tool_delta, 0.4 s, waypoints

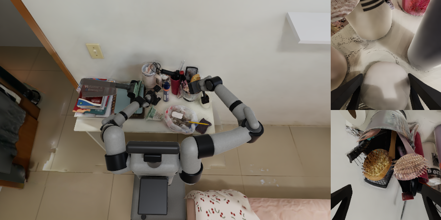R 214 954 678, -5 82 57, -95 13 -27, 90. L -45 1213 752, 47 70 54, 72 6 -69, 57. Camera 1235, 1 88 47, 100 -1 0

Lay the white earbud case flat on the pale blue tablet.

R500500500500500500499 L560530380502502501493
